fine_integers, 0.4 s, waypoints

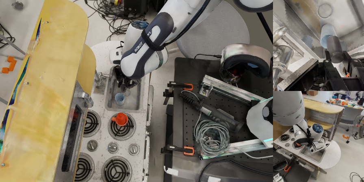R 575 -120 83, 18 28 -94, -85 53 0, 28. Camera 460 259 952, 5 -39 -92, -99 -13 0
57507,-12003,8282,-13777,24758,2342,2756

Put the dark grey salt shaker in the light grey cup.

59096,-9478,6462,-13146,25006,2395,5
